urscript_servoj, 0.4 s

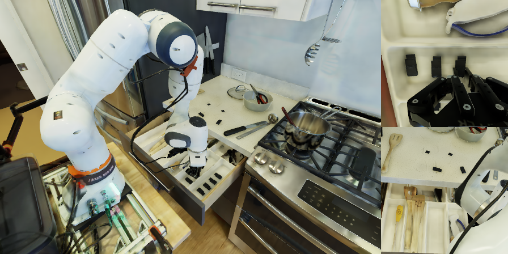R joints -22 47 9 -141 35 189 39, 368 -131 -139, 0 1 -100, 100 -2 0, 18. Camera -77 -525 638, 56 55 -62, 69 -72 -1
servoj([-0.3878, 0.8166, 0.1489, -2.4616, 0.6171, 3.3069, 0.6855])
rq_move(203)

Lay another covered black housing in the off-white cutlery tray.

servoj([-0.3832, 0.8126, 0.1479, -2.4697, 0.6169, 3.3097, 0.6868])
rq_move(254)
